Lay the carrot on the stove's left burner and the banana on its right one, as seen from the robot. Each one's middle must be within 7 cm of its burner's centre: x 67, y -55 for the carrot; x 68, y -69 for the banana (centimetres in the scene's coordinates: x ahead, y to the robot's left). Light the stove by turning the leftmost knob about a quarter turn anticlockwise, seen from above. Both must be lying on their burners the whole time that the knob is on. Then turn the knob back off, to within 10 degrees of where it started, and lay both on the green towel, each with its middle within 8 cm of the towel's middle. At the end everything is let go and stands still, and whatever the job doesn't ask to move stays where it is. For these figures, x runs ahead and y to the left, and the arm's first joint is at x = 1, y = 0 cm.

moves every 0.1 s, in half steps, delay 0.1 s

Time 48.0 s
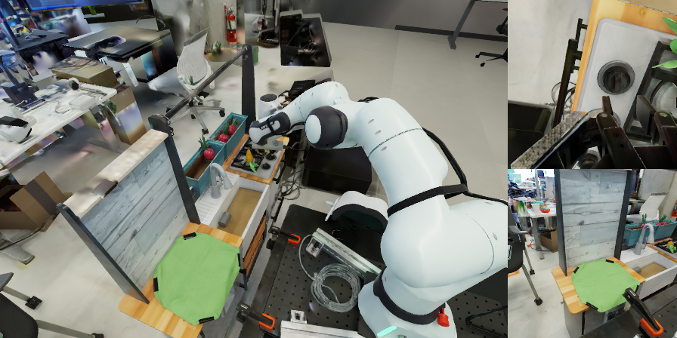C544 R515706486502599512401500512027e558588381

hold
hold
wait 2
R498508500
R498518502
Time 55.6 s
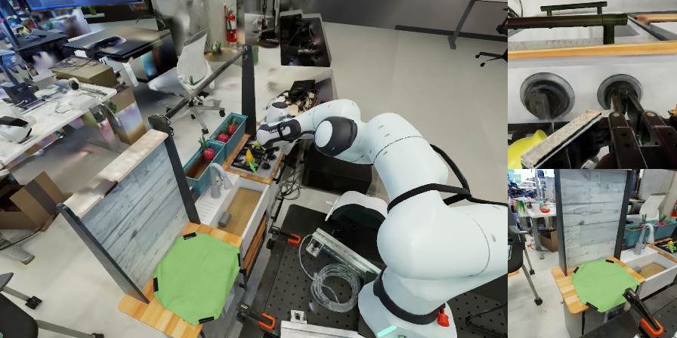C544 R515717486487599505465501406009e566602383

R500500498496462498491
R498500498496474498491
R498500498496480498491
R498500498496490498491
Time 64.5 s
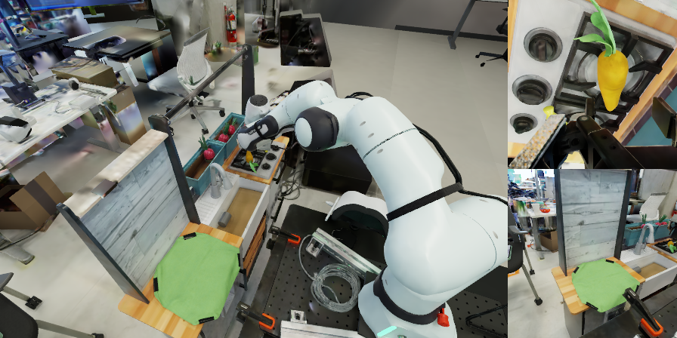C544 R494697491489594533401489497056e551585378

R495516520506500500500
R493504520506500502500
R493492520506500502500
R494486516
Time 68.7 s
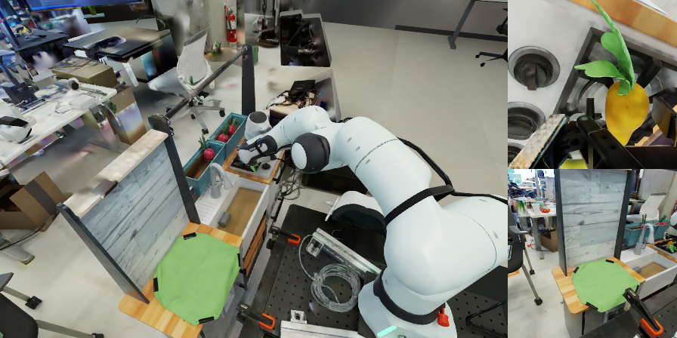C544 R493714491488593534401490493056e550603377

R498490514
R498486512
R496488506
R496494500
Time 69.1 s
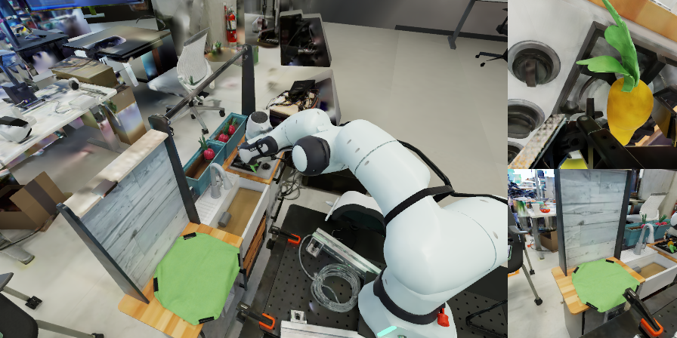C544 R493714493487593535401489492056e551605377

R498500496
R500502496
R500502496
R500502496
R500500496
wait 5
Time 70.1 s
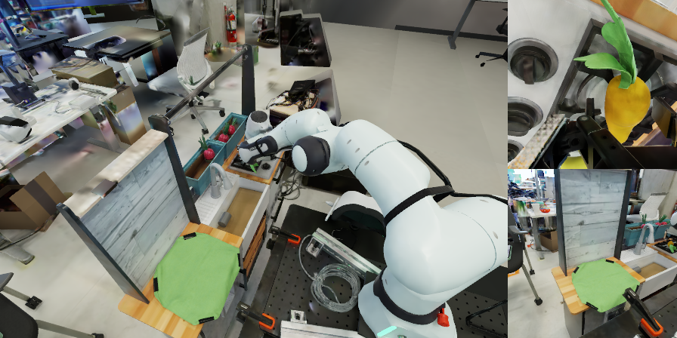C544 R493713493487593535401489492056e551605377

hold
R500498500500500500460
R500496500500500500460
R500496500500500500460
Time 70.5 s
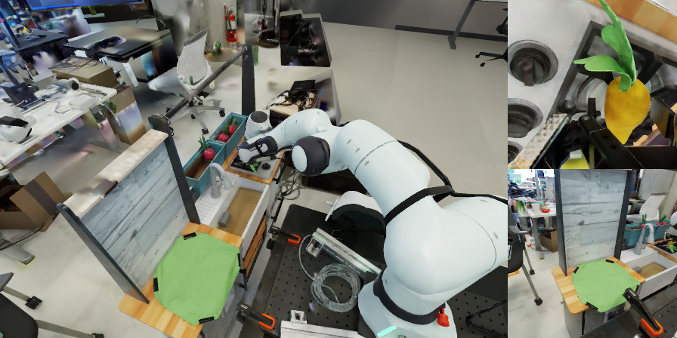C544 R493714493487593535401489492048e551605377

R500496500500500500460
R502496500500500500466
R502498500500500498472
R502498500500500498472
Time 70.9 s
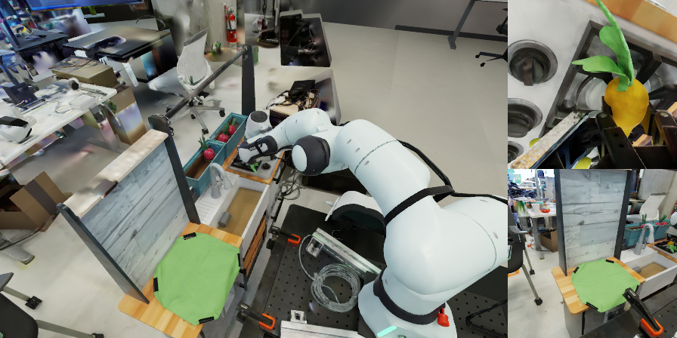C544 R493713493487593535401489493028e551605377

R502500500500500498472
hold
hold
hold
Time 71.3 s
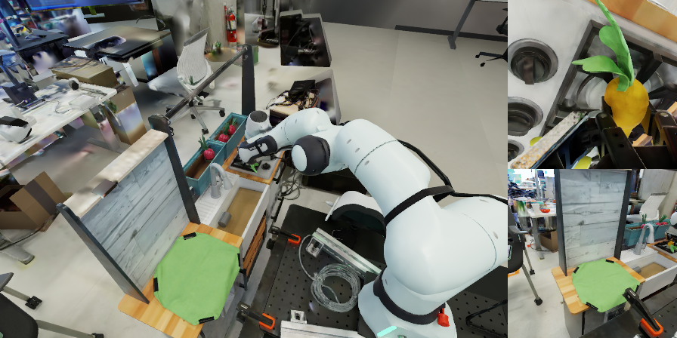C544 R493713493487593535401490492028e551604377

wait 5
R500490500
R500480502
R500452500
R502428496
R507414480500504500490
R515408464498506500490
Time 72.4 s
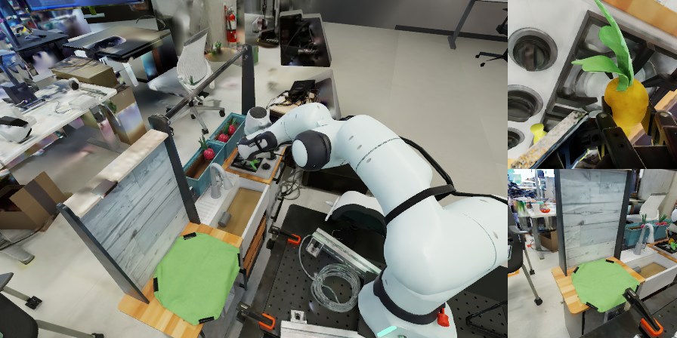C544 R492707494488593535401490492028e551599377

R524422439498510498490
R532436421498512498490
R536456403498516496490
R537470393498516496490
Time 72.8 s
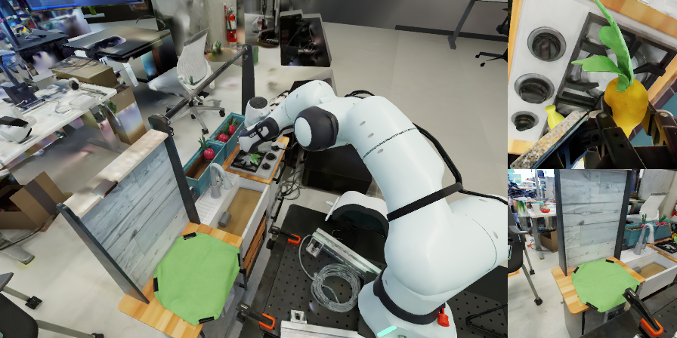C544 R495696489490593534400491496028e550582377

R537476387498516496490
R535478387498516496490
R535476389500514498490
R531474391500514498490
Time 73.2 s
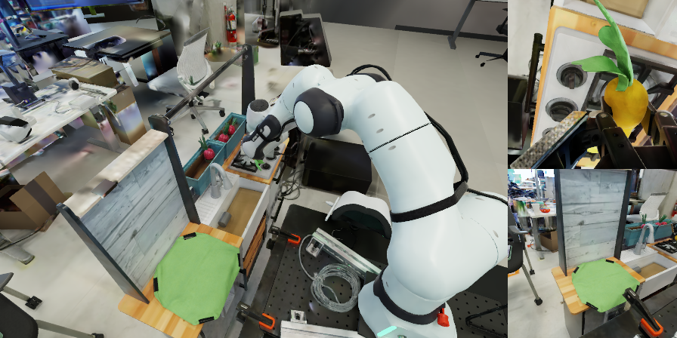C544 R501694475496594533400494505028e547567371

R527474391500512498490
R521476391500512498490
R513476392502510498490
R507478394502510498490
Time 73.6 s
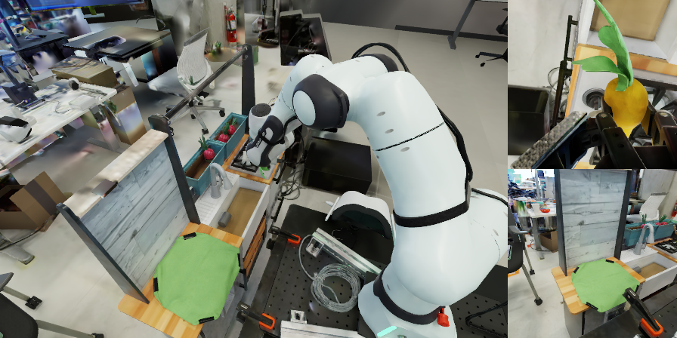C544 R507692461502595531401497514028e545556364

R499480394502508500490
R493482394502506500490
R487482396502504500490
R483484396502504500490
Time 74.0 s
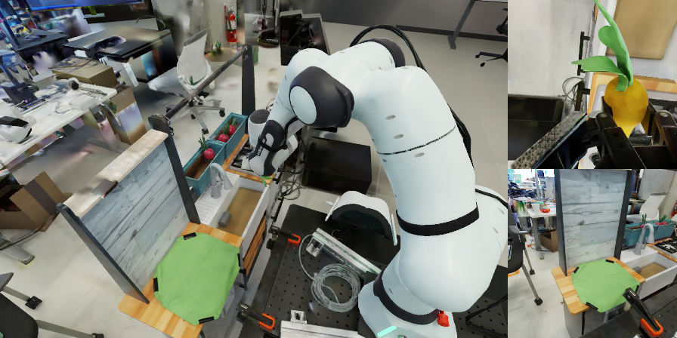C544 R509690446506595529402500521028e541548356

R477484399
R471486401504500502490
R466488403504500502490
R462488403
